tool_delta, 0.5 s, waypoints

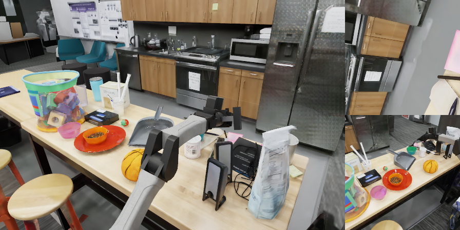R 185 472 923, 49 36 79, 3 90 -43, 1. Camera 612, -1 44 90, 100 3 0

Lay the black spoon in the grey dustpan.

R343458477518460482499
